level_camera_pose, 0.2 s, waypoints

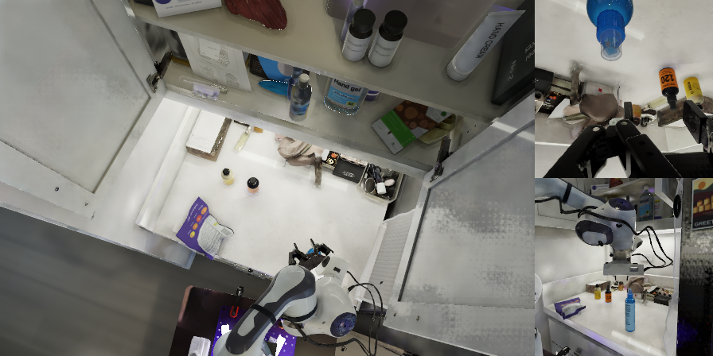R 115 1188 149, -18 75 64, -97 -2 -24, 49. Camera 1433, 0 95 30, 100 0 0
R529797287482575564403498476049

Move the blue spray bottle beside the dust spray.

R538798276487576564402500480050
